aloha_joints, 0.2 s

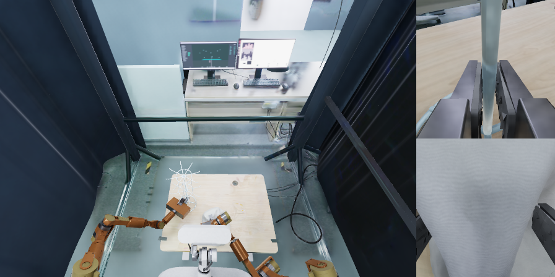R joints 159 -103 -103 -75 -10 86 18, 420 -18 80, 33 9 -94, 28 -96 1, 54. L joints 1 57 20 -68 57 46 -144, 603 168 75, 81 -50 -31, -53 -85 -1, 6. Camera -45 -28 1450, 68 3 -73, 2 -100 -2
[0.012, 0.999, 0.347, -1.191, 1.003, 0.796, -2.521, 0.07, 2.783, -1.792, -1.806, -1.312, -0.174, 1.496, 0.305, 0.65]

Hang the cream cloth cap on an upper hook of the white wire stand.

[0.008, 0.993, 0.358, -1.177, 1.054, 0.781, -2.571, 0.00, 2.763, -1.784, -1.809, -1.395, -0.168, 1.528, 0.289, 0.16]
